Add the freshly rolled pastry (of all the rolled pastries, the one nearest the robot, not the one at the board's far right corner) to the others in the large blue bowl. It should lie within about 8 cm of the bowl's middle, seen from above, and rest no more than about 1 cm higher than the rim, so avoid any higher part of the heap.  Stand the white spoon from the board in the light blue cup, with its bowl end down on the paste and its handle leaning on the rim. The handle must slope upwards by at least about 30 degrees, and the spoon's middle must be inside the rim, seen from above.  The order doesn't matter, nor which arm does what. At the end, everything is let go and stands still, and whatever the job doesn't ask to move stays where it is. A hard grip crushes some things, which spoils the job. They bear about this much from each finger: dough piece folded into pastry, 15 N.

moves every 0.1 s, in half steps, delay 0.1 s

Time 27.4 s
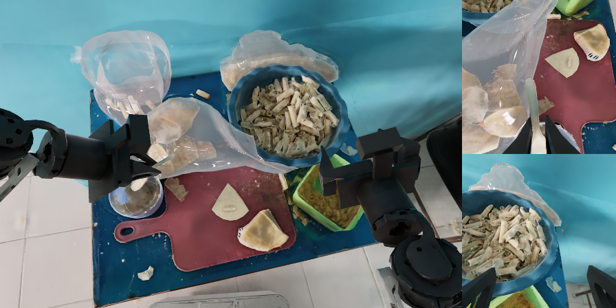C566 R553601303493538592594470519089e574586145 L472611292565575516524501403012e382575189

L487544489503500478500
L489540487501498484500
L493532487501498488500
L499522492503500488500
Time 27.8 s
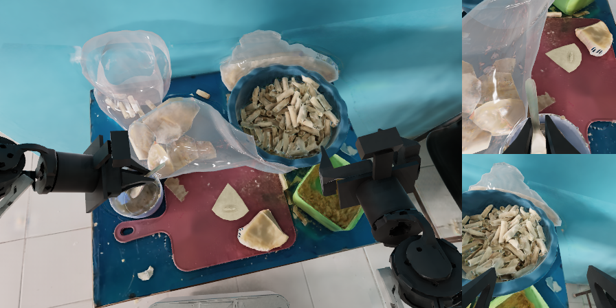C566 R553601303493538592594470519089e574586145 L469619290573566517524499403012e383576183

L496518498503500488500
L494518498501500490500
L496518494501500492500
L498512496
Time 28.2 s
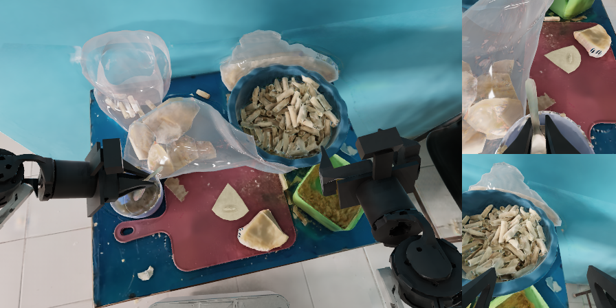C566 R553601303493538592594470519089e574586145 L468621290577561519524500403012e384576181

L500510496500500494500
L498510498501500492500
L498514498501500492500
L498512496
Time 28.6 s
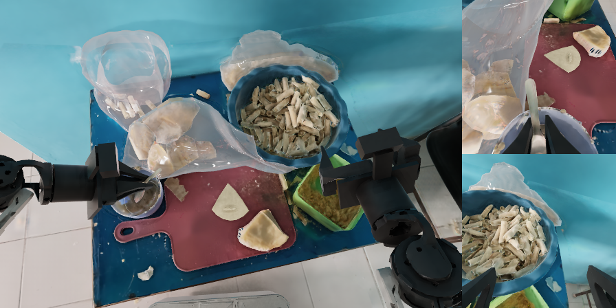C566 R553601303493538592594470519089e574586145 L467623290580557519524500403012e384577179

L502504496
L504498498
L502498500
L502498500
L504496500
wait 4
L500500500500500500514
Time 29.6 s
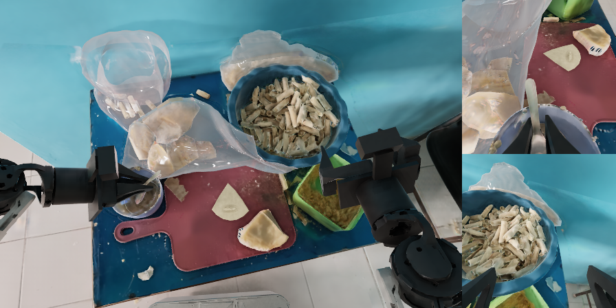C566 R553601303493538592594470519089e574586145 L468624289580557519524499403012e385577179

L500500500500500500510
L500500500500500500507
hold
hold
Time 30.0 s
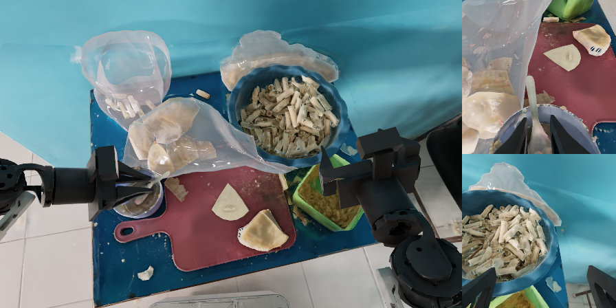C566 R553601303493538592594470519089e574586145 L468624289580557519524499403022e385577179

hold
L496494498
L492490497
L478474493
L467464490
L447448484499500508500
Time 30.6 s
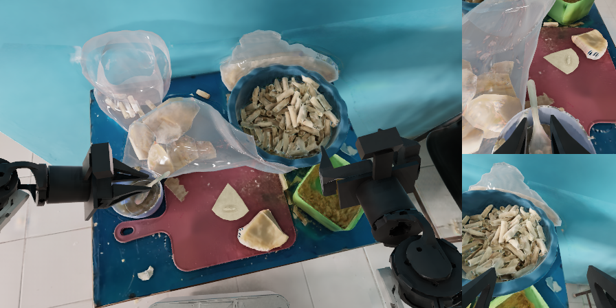C566 R553601303493538592594470519089e574586145 L465619289581555520524499403022e382575178

L437438482497500512500
L437434478497502514500
L439442482497502514500
L457462483497502510500
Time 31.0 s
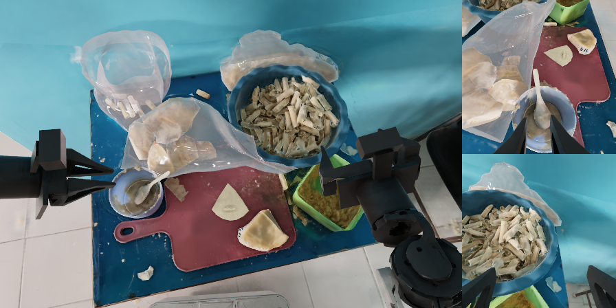C566 R553601303493538592594470519089e574586145 L453606287576562519524500403022e373567176

L473474486497502508500
L487492491
L498498494
L500504496
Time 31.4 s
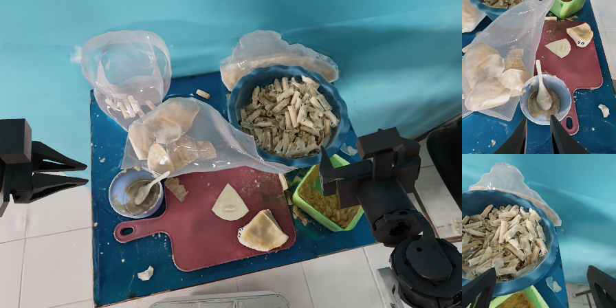C566 R553601303493538592594470519089e574586145 L448602286574565519524501403022e368562175

L500504496
L500504496
L500502496
hold
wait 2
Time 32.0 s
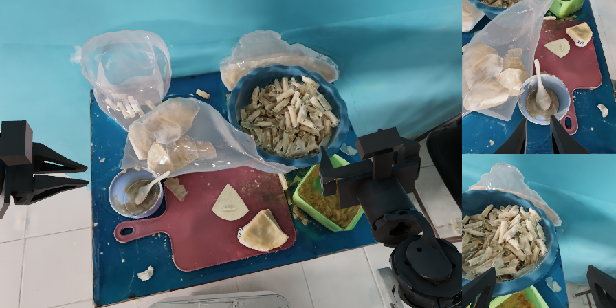C566 R553601303493538592594470519089e574586145 L448602286574565519524500403022e368562175

hold
hold
hold
hold
